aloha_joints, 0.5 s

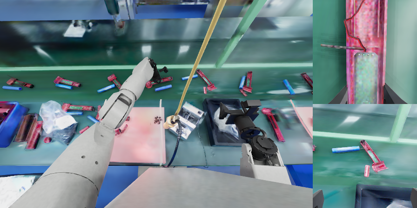R joints 35 -8 -11 145 -6 -37 3, 399 -292 292, 95 -4 -30, 0 -99 11, 89. L joints 48 7 -40 -37 -27 26 65, 761 48 22, 9 -32 -94, -96 -30 1, 33. Torso joints -227. Base. Head 0 62. Camera 160 59 748, 46 1 -89, 1 -100 0
[0.841, 0.121, -0.692, -0.645, -0.478, 0.461, 1.129, 0.37, 0.619, -0.139, -0.198, 2.528, -0.102, -0.653, 0.044, 0.99, -0.227, 0.000, 0.000, 0.000, 0.000, 1.083]

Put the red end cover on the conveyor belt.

[0.841, 0.121, -0.692, -0.644, -0.478, 0.461, 1.129, 0.55, 0.619, -0.139, -0.198, 2.528, -0.102, -0.653, 0.044, 0.99, -0.227, 0.000, 0.000, 0.000, 0.000, 1.085]
